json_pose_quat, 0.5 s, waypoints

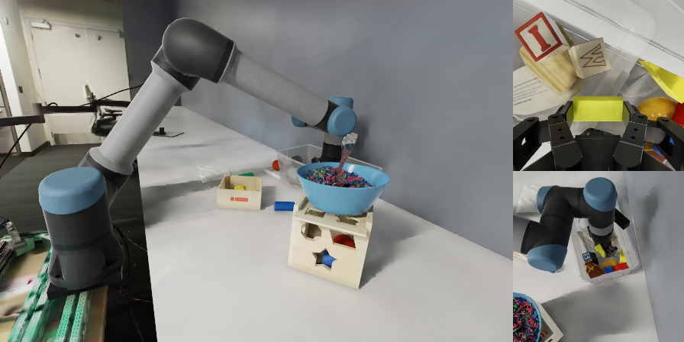R 735 11 38, 3 4 -100, 57 -82 -2, 55. Camera 124 -618 355, 43 85 -32, 90 -44 5
{"arm": {"position": [0.735, 0.011, 0.038], "rotation": [0.016, -0.953, -0.301, -0.019], "gripper": 0.055}}

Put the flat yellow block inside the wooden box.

{"arm": {"position": [0.732, 0.011, 0.068], "rotation": [0.019, -0.954, -0.300, -0.019], "gripper": 0.015}}
